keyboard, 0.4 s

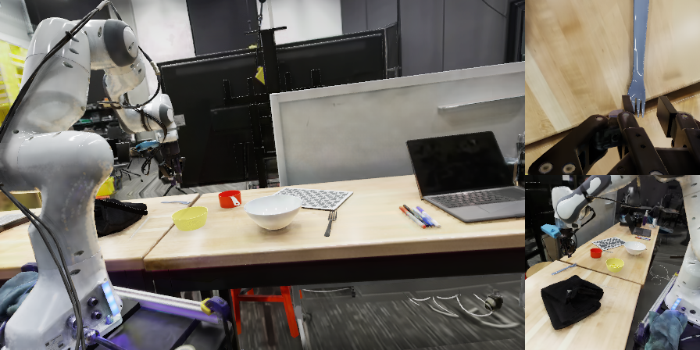R -391 266 1218, 0 100 1, 45 -1 89, 30. Camera 367, -3 23 97, 99 12 0

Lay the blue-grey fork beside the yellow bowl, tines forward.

> a7 f12 w5
